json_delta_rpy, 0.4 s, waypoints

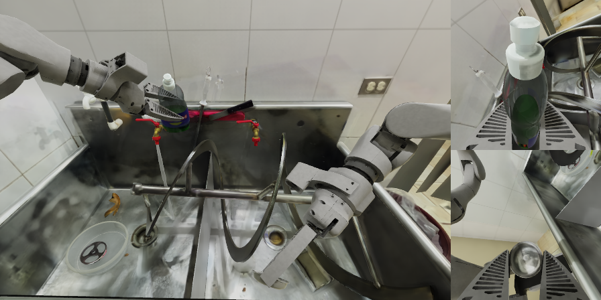R 188 -52 471, -52 73 -45, 43 -23 -87, 64. L 591 179 611, 56 -61 -56, -80 -20 -57, 58. Base. Camera 52 28 838, 81 0 -58, 0 -100 -1

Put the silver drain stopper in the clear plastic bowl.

{"right": {"position": {"x": -0.3, "y": 0.2, "z": 0.3}, "rotation": {"roll": -0.3, "pitch": -0.2, "yaw": -0.1}, "grip": 0.19}, "left": {"position": {"x": 0.6, "y": 0.6, "z": 0.5}, "rotation": {"roll": 0.0, "pitch": -0.1, "yaw": -0.2}, "grip": 0.15}, "base": {"forward": 2.5, "left": 19.1, "turn_left": 0.8}}
